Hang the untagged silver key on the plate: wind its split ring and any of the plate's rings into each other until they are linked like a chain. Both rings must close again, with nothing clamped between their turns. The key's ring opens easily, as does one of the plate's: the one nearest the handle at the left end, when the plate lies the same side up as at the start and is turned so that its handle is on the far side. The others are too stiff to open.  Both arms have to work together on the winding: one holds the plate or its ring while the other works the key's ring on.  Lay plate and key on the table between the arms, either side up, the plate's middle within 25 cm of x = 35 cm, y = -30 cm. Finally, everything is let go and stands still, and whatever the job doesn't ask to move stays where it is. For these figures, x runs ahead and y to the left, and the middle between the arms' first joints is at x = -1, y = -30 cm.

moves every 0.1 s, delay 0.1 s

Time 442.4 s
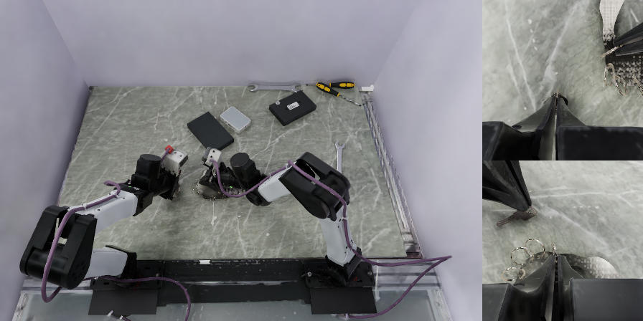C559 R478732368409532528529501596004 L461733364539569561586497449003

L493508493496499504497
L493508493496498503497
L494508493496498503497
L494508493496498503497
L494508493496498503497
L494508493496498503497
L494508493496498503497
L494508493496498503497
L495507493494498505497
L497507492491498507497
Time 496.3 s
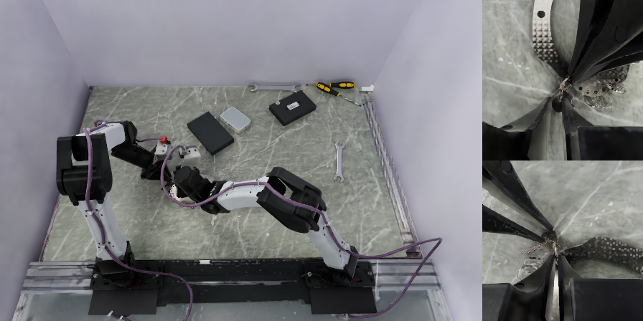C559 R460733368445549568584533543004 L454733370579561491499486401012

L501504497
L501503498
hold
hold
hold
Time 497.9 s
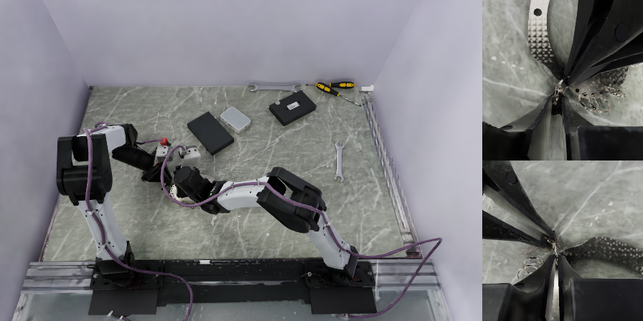C559 R460733368445549568584533543004 L455735369580560491501484401011

L499497501
L499496503
L499496503
L499496503
L499498503
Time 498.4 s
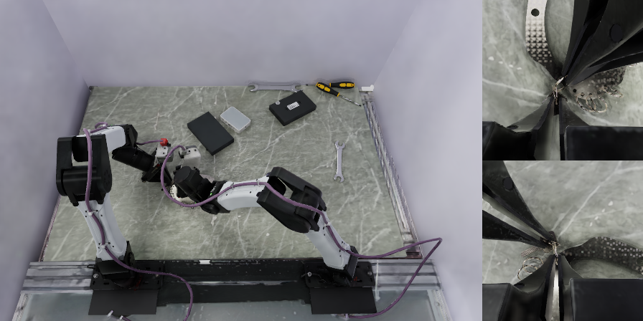C559 R460733368445550568584533543004 L455735369580560491501484401007

L499499502
hold
hold
hold
L500500501500500500493
L500500501500500500493
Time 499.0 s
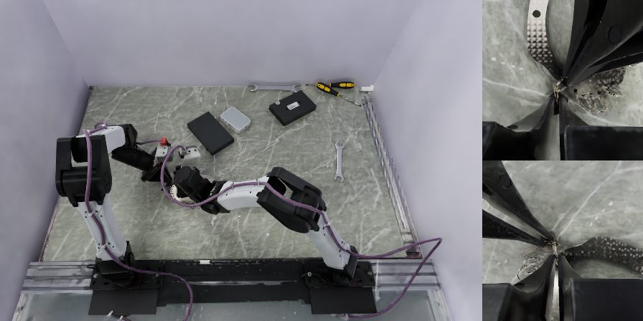C559 R460733368445550568584533543004 L455734369580560491501485401005

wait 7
R501499500500500502497 L500499501501499498497
R501498500499500503497 L500498501501498497497
R502496500499500505497 L501496500502496495497
R502495498499500507497 L502496499503496494497
R502495498498500508497 L501495499503494493497
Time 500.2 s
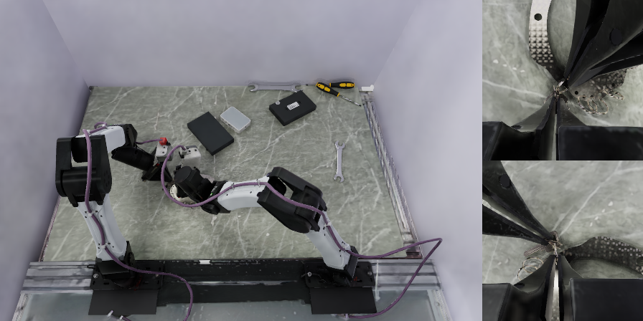C559 R460733368445549568584534543004 L455734369581558492501485401004

R501494499498500509497 L501494499504494493497
R501494500498500510497 L501493500504494493497
R501493500498500511497 L501493500505493492497
R501493500498500511497 L501493500505493492497
R501493500497500511497 L501493500505493492497
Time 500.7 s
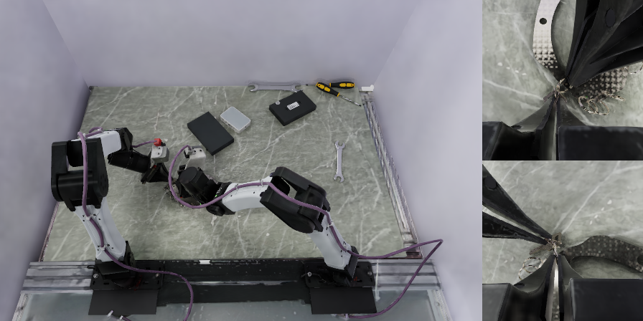C559 R461731368442545568581540542004 L456732368586552499506489401004

R501493501497500511497 L501493501504493492497
R501493501497500511497 L502493501504493492497
R501493501497500510497 L502494500504494492497
R501493500497500510497 L502494500504494492497
R501493500497500509497 L501494500504494493497
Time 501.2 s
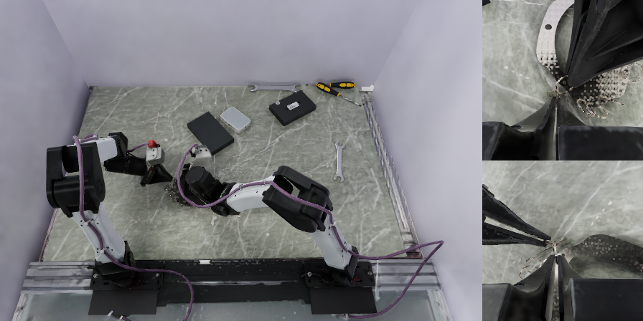C559 R461730368439542567578548541004 L456730368589545507512492401004

R501494500497500509497 L501494500504494493497
R501495500498499507497 L500496500503496495497
R501497500498499505497 L500497501502497496497
R500498500499499504497 L500499501501498498497
R500499500499500503497
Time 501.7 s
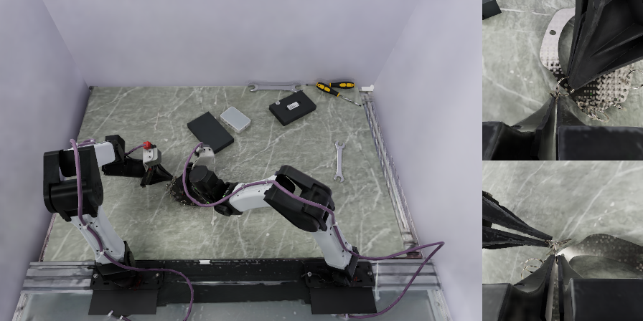C559 R462728368436539566574554539004 L456728368591539513516496401004

R500499499499499503497
hold
hold
hold
hold
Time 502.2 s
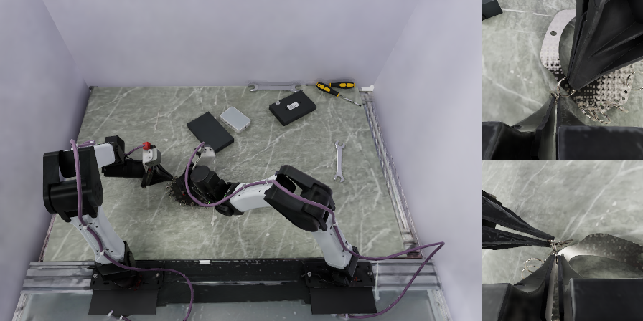C559 R462728368435538565572557539004 L456728368591538514517495402003

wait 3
R501500500500501500497 L500499499500500499497
R502499500499501501497 L501499499501500498497
R503499500498502502497 L501498499502499496497
R503498501498502503497 L501497499503499496497
R503498502498503504497 L501497499504499495497
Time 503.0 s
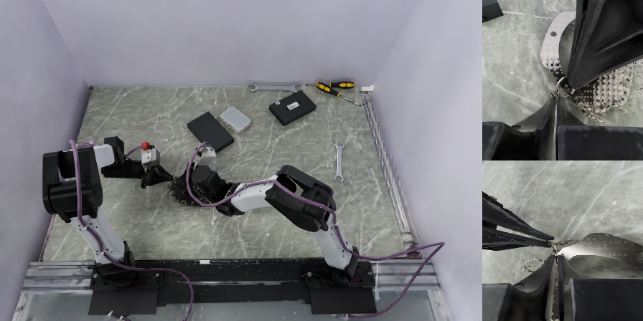C559 R462728367434538565572558538004 L456728368592536515518495402003

R503497502498503504497 L501495501505499495497
R504497503498503505497 L502495501505499495497
R504496503498503505497 L502495501506499495497
R504496503498503505497 L503495501506499495497
R504497503497503505497 L502495501506499495497
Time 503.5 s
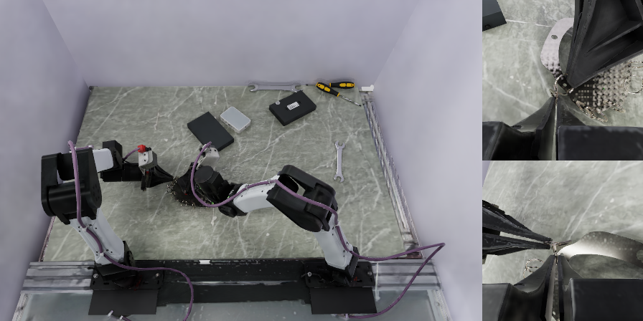C559 R463727367434537566570562535004 L457727367594529518520497402003

R504497503497503505497 L502495502505499494497
R504497503497503505497 L502496502504499494497
R503497503498503505497 L502496501504499495497
R503498502498503504497 L502497501504499495497
R502499501499502503497 L502498501503500497497
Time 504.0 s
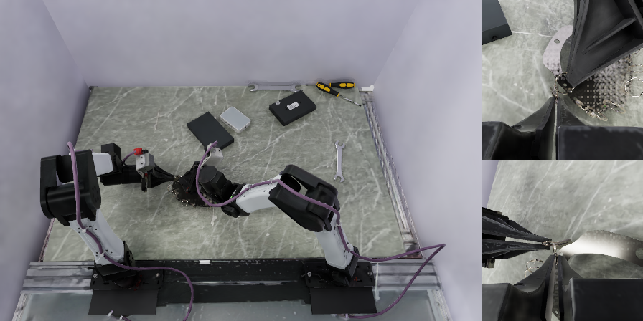C559 R464726367434535566567567531004 L458725367595522521522501402003

R501499502 L501498501
R501499503 L501498502
R501500503 L500499502
R501500503
R501500502
R501500502
hold
R501500501499501502497 L500499501500500499497
R501500501499502503497 L501499501501500498497
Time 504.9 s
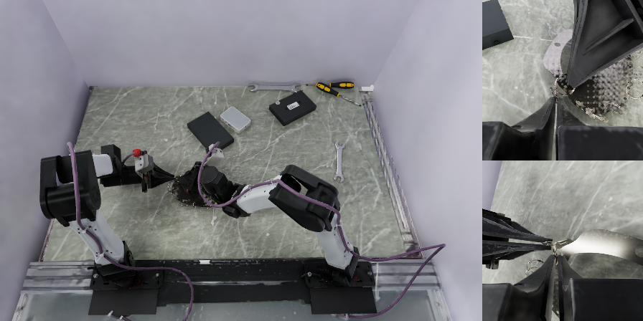C559 R464725367434534567566569530004 L458725367596520522522503402003

R502500501498502504497 L501498501
R502499501498502504497 L501498500501499497497
R502500501498502505497 L501499500502499497497
R502500500497502505497 L501499500502499496497
R501500499497502505497 L501500497501499496497
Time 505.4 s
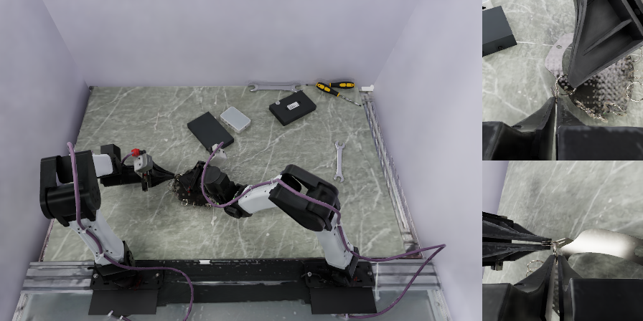C559 R465725368433532567563573528004 L458724368596517522522504403003

R501501498497502505497 L501500496500499496497
R501502497497501505497 L502501495500499496497
R502502497497501504497 L502501495500499496497
R502503498497501504497 L502501495500499497497
R501503498496501503497 L501500497500499497497
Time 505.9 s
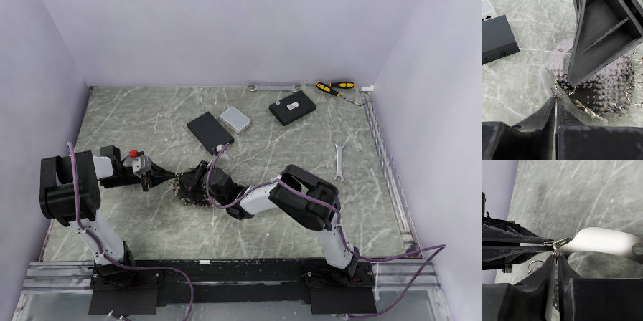C559 R466724368433528568558578524004 L459723368597511523523507403003

R500504497497501502497 L501500497
R500504497 L501501496
R500505497 L501501496
R500506496 L500502496
R500506497 L500502496
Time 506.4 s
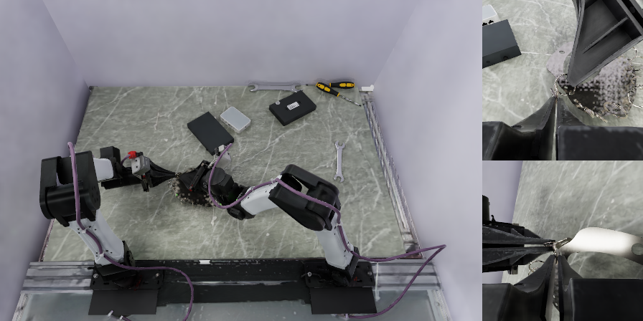C559 R466723368433527569555580522004 L459722368597509524523507403003

R500506496 L500501496
R500506497 L500501496
R500505497 L501501497
R501505499 L501502497
R501505500 L501502498
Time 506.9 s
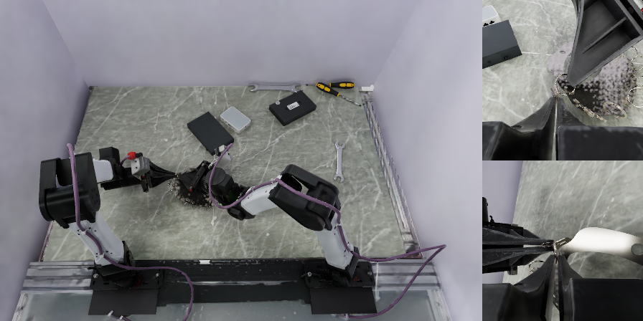C559 R466723368433527569555581521004 L459722368597509525524508403003

R501504500 L501502498
R501504500 L500502499
R501504500 L500502499
R501504500 L501502499
R501504501 L501502499
R501504501 L500502499
R501504501
R501503500
R500502501
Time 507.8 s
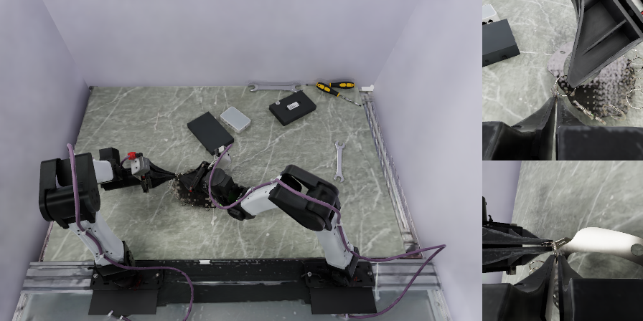C559 R466724368433528568555581521004 L459722367597509525524507403003

hold
hold
hold
R500501501499500501497 L500500501
R500501501498501502497
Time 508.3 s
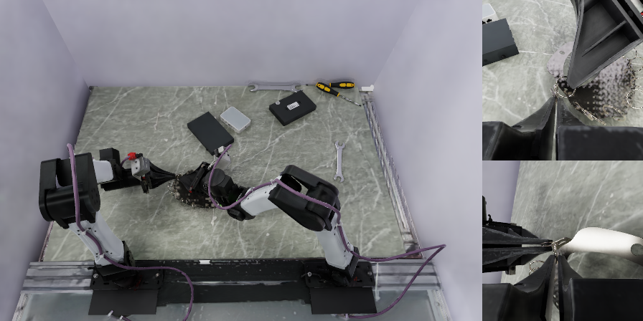C559 R466724367433529568555580521004 L459723367597509524524506403003

R501501501498501504497
R501501501497501505497 L500499502
R501501501496501506497 L500498502
R501501501496501507497 L500498502
R501501501496501507497 L500497502
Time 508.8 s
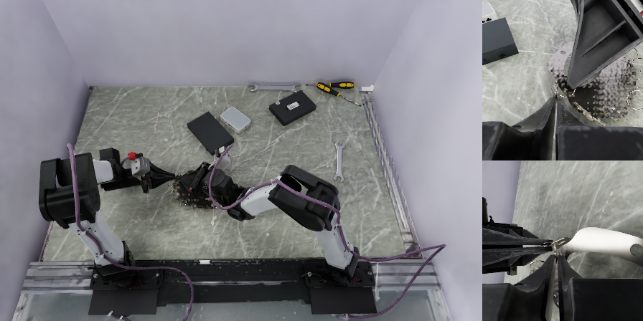C559 R466724367433529568554582519004 L459723367597509524524505403003

R502501501496500507497 L500497502
R502501501497500505497 L500497502
R502501501498499504497 L500497503503500500497
R501501502499499503497 L500497503504500500497
R501501501499499503497 L500497502504500500497
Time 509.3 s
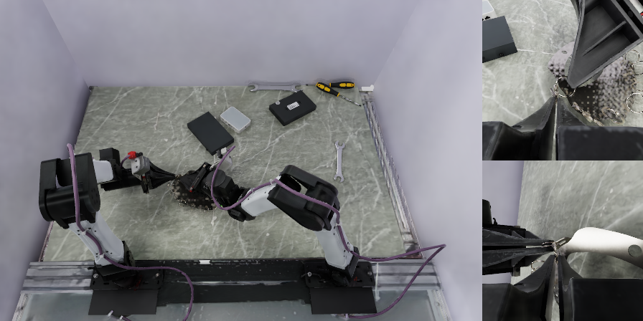C559 R466724367432528568551585516004 L459723367596509525524503403003

L500497501503500500497
L500498500
R500502499 L500498500
R500502499 L500498500
R500502499
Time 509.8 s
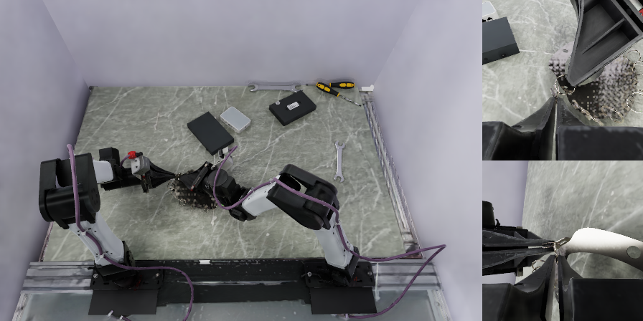C559 R466724368431526568548586515004 L459722367596509525525505403003

R501502500
R501502499
R501502499
R501502499
R500502499
R501502500
R501502499
R501502499
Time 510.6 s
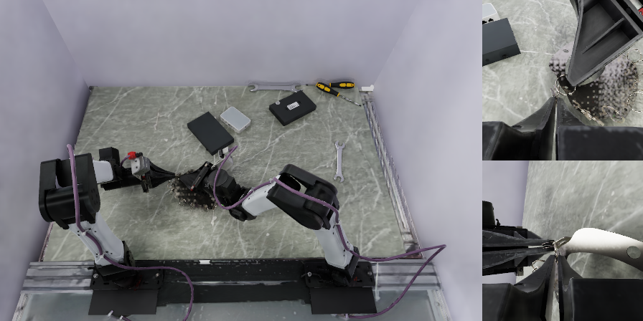C559 R466724368431526568548586515004 L459722367596509525524506403003

R501502499 L500498499
R500502500 L500498499
R500502500 L500497499
L500497499
L500497499
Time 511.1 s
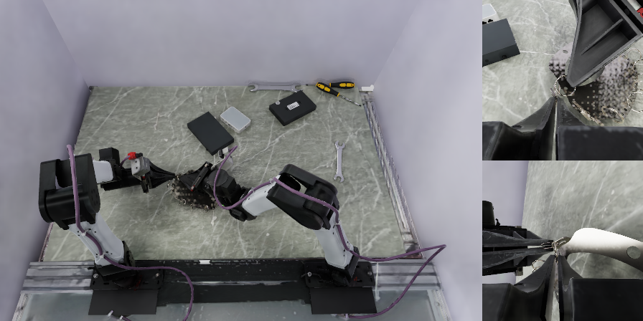C559 R466724367431526567548586515004 L459722367596509525524507403003

L500497500
L500497500
L500497500
L500497500
L500498500
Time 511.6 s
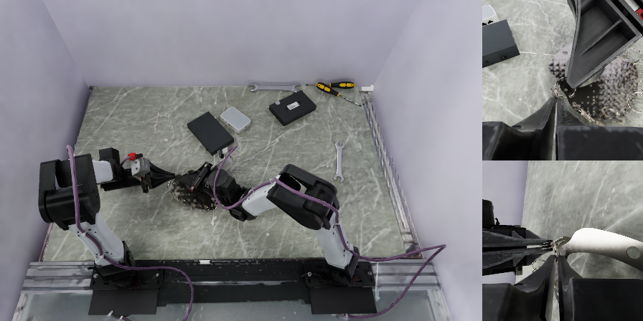C559 R466724367430527567548586515004 L459722367596509525524508403003

L500498501
R501501502 L500498501
R501501502
R501501501
R501502501
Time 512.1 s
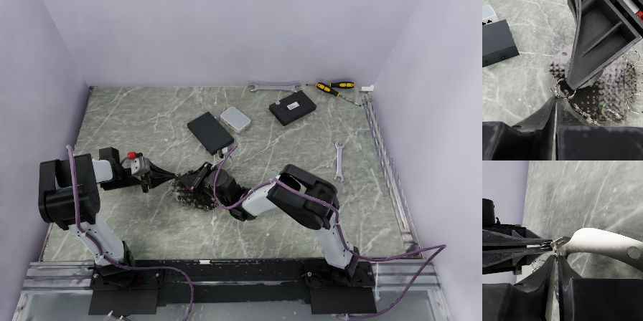C559 R466724367430526567547587516004 L459722367597509524524506403003

R501502501
R501502501
R501501501
R501501501
R501501501 L500500501501500499514
R501502501 L500500501501500499505
R501501501 L501500500
R497495499 L500502500500499501495
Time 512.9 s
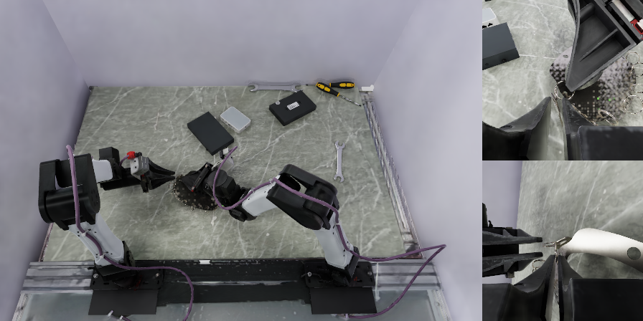C559 R467726368433529569551585513004 L459721367597507524524506403010

R494490498501497504497 L499504500
R494489497502497505497 L499505499
R494489498502497505497 L500505497
R494489498502497505497 L499506496
R495489498502497504497 L497505497
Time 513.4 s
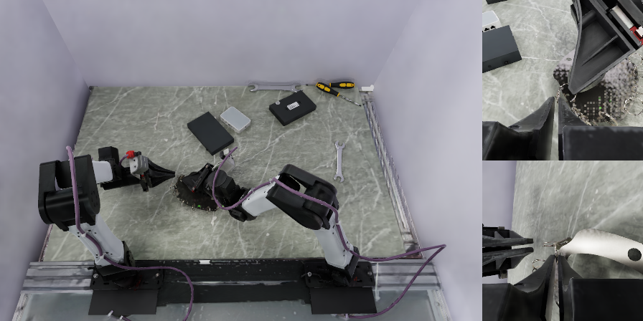C559 R468727368434531569552584512004 L459720367597507525524507403006

R496490499501498504497 L494503498
R497492500501499503497 L491503498
R498493501 L488502499
R499495502 L488505497
R500496501 L492506493497501501500
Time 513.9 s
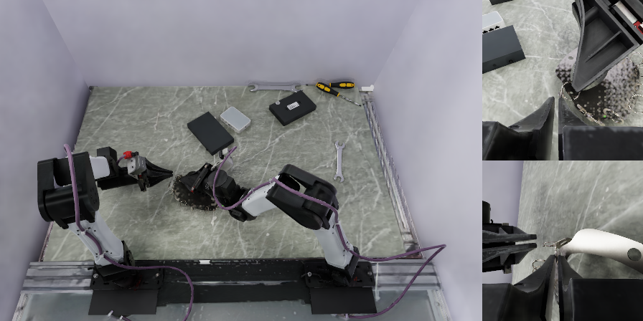C559 R466726367432528567549586515004 L457719367596507526525509404006

R500497501 L496505492497502501500
R500497501 L499503493498502501500
R500498501 L499503495498502502500
R500498501 L498504497498501502500
R500497501 L498504498497501502500
